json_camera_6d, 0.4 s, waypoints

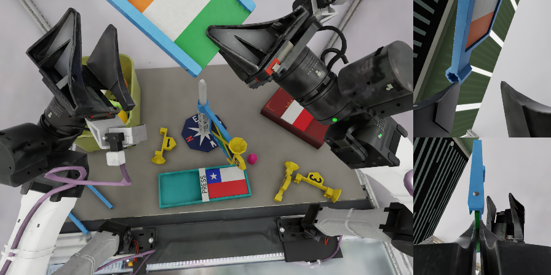R 15 -131 271, -77 -62 -17, -20 -1 98, 4. L -150 -143 293, 68 -64 -35, 32 -18 93, 60. Camera 816, -1 -45 -89
{"right": {"position": [0.015, -0.131, 0.271], "rotation": [0.610, -0.784, 0.115, -0.202, -0.014, 0.979], "gripper": 0.004}, "left": {"position": [-0.150, -0.143, 0.293], "rotation": [0.662, 0.745, -0.085, 0.317, -0.175, 0.932], "gripper": 0.060}}

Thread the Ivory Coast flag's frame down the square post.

{"right": {"position": [0.050, -0.120, 0.248], "rotation": [0.556, -0.670, 0.491, -0.411, 0.292, 0.864], "gripper": 0.000}, "left": {"position": [-0.129, -0.150, 0.250], "rotation": [0.626, 0.765, 0.150, 0.364, -0.457, 0.811], "gripper": 0.060}}
